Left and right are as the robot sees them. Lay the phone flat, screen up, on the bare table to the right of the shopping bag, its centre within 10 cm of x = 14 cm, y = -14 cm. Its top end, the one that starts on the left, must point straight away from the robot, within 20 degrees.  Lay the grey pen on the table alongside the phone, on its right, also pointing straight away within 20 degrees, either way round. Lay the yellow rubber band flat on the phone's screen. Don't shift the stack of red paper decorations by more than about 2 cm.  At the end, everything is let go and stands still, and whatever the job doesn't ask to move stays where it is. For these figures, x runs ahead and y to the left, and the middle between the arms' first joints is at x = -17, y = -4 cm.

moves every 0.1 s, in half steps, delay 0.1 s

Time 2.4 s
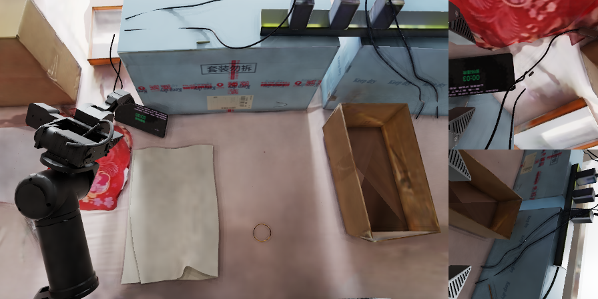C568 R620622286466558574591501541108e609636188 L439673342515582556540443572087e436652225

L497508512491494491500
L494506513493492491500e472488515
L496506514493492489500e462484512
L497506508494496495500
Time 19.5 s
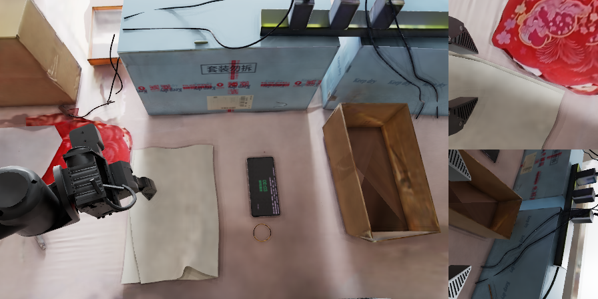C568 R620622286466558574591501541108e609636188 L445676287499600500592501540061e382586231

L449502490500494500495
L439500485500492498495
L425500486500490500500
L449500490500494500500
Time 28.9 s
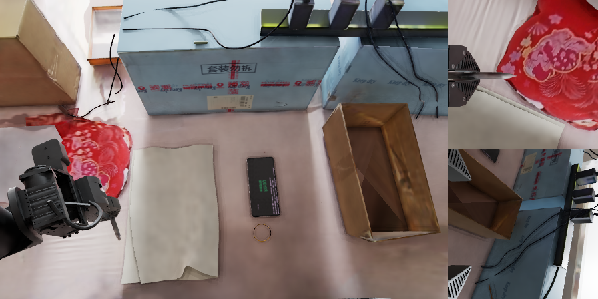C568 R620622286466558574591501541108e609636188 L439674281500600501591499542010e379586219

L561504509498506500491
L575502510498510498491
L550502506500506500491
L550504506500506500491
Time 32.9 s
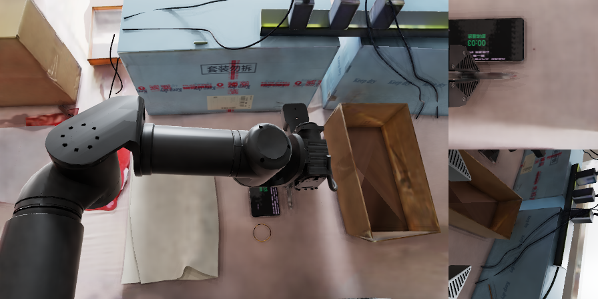C568 R620622286466558574591501541108e609636188 L542683300500600500600500504010e455600283

L504518498
L504516498
L504516498
L502516498
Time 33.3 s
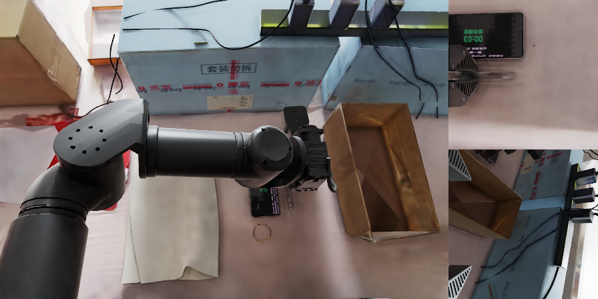C568 R620622286466558574591501541108e609636188 L542686301500600500600500504010e456601283

L500514498
L500510498500500500519
L502506498500500500519
L502504498500500500517
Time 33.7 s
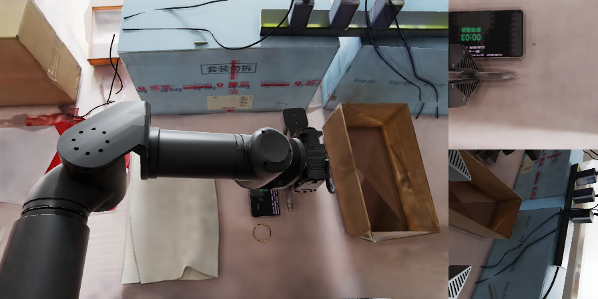C568 R620622286466558574591501541108e609636188 L542687300500600500600500504022e457602283

L502502498500500500507
hold
hold
hold
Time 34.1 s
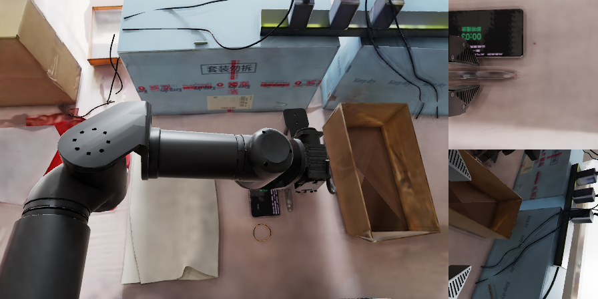C568 R620622286466558574591501541108e609636188 L543687300500600500600500504028e457602283

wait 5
L498482500
L498462498
L493450491
L488452483
L479468468500502498508
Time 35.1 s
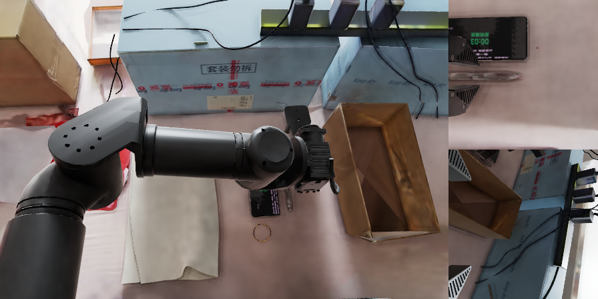C568 R620622286466558574591501541108e609636188 L541680298500600500600500505028e454600283

L474482459500502498508
L471494455500500500513
L471502451500500500509
L470504448498502502512
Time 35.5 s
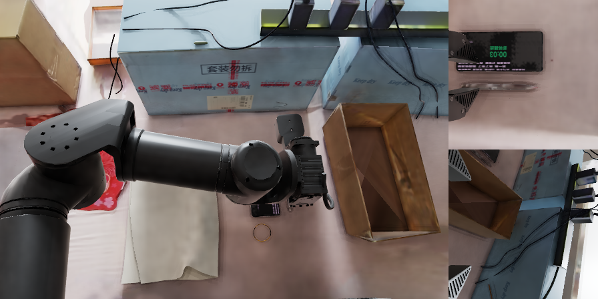C568 R620622286466558574591501541108e609636188 L536678290501600501600499505040e448600283

L468504448498502502509
L471504453500500500511
L469508450500500500508e480486502
L481504468498502500505e491476505
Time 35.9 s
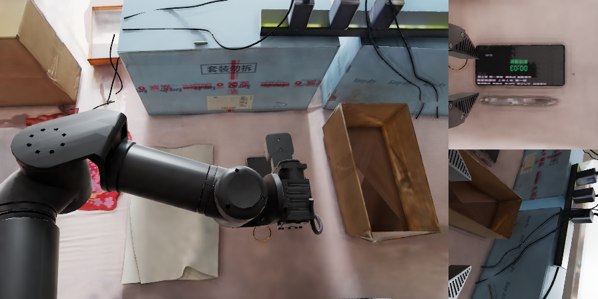C568 R620622286466558574591501541108e609636188 L531679280501600500600499505052e443601282

L480502478500502502505
L480504478
L481506472
L486504480
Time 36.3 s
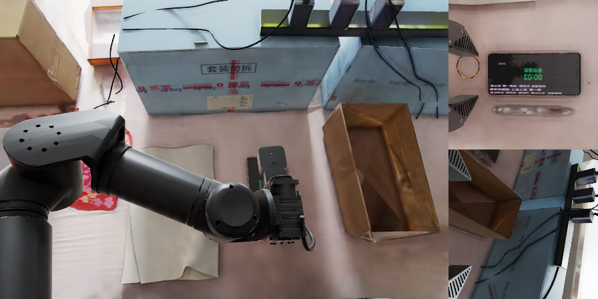C568 R620622286466558574591501541108e609636188 L528680275501600500600499504057e442598283

L488504485e498484504
L489504487e500482504
L489502489
L491502487
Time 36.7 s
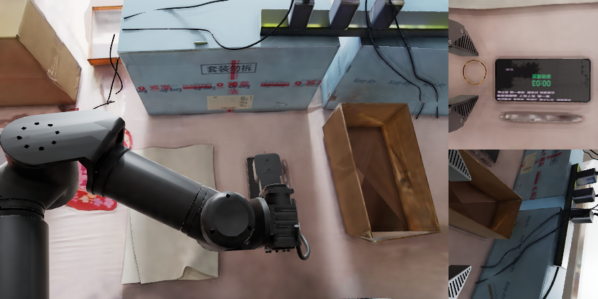C568 R620622286466558574591501541108e609636188 L526681272500600500600500504057e441597283

L491504487
L491504487
L493502491
L496500496e502488502
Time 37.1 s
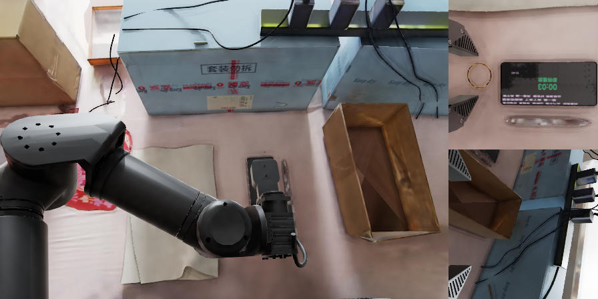C568 R620622286466558574591501541108e609636188 L525682270500600500600500504057e441597283

Le502488504
hold
hold
hold
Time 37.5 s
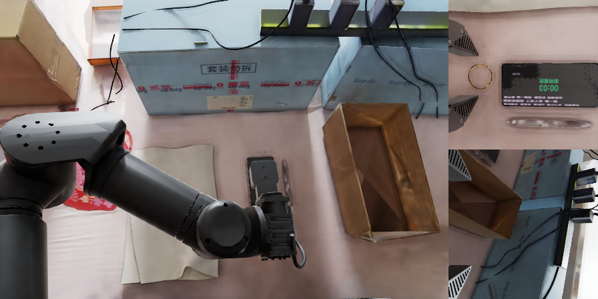C568 R620622286466558574591501541108e609636188 L524682270500600500600500504057e441597283

L500504502
L500510504
L500512504
L500514502
L502514502
L502512502
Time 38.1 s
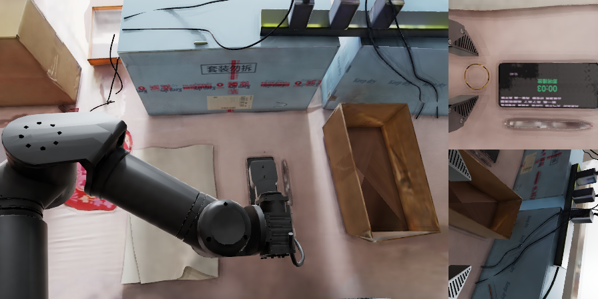C568 R620622286466558574591501541108e609636188 L524684271500600500600500504057e441597283

L502514502
L500516500
L498514498
L500512498
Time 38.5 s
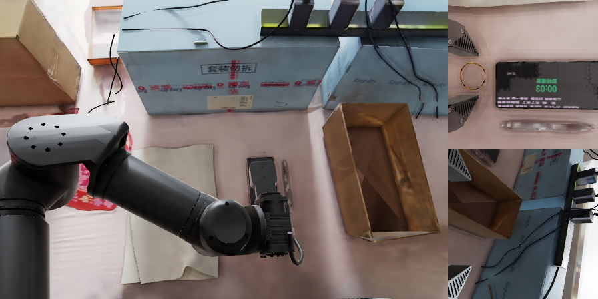C568 R620622286466558574591501541108e609636188 L524687271500600500600500505057e441598283

L502514500
L500514500
L500512498
L500510498
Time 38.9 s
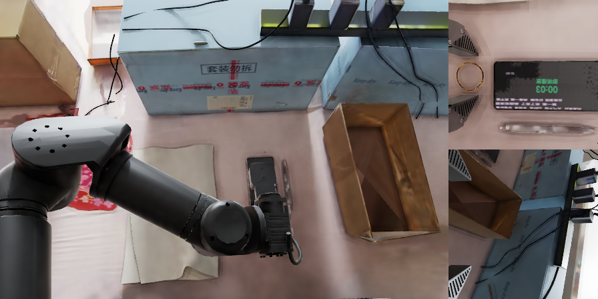C568 R620622286466558574591501541108e609636188 L524689271500600500600500504057e442599283

L500510498
L500510500
L500508498
L500508498
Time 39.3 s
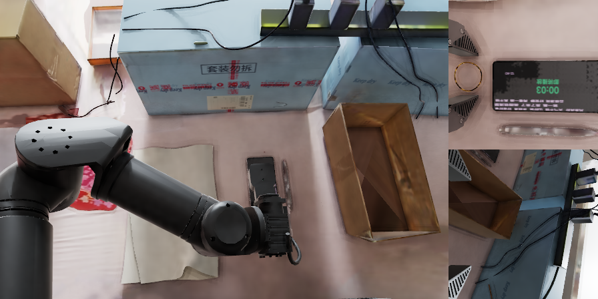C568 R620622286466558574591501541108e609636188 L524690271500600500600500504057e442600282

L500508498
L500500500
hold
L500498500
hold
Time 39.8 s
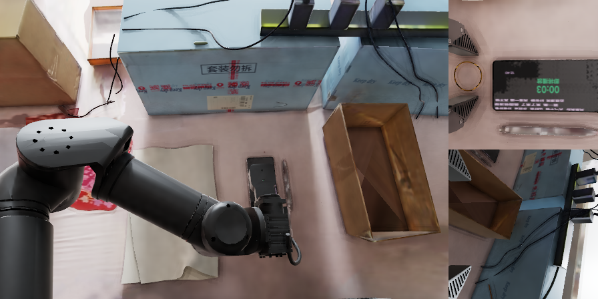C568 R620622286466558574591501541108e609636188 L525690271500600500600500504058e442600282

L500498502500500500489
L500498502500500500489
L500498500500500500479
L500500500500500500484
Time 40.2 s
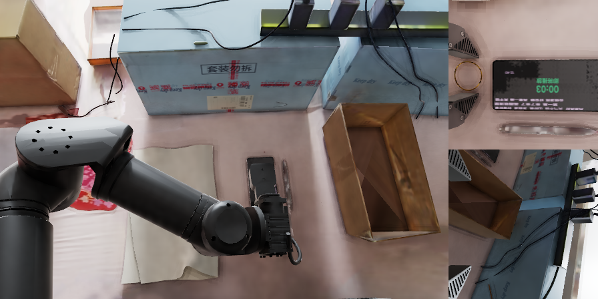C568 R620622286466558574591501541108e609636188 L525690271500600500600500504046e442599282

L500502500500500500489
L500502500500500500494
L500502500500500500494
L498504500500500500493
L500492500
L500480502500500500504
L501464510
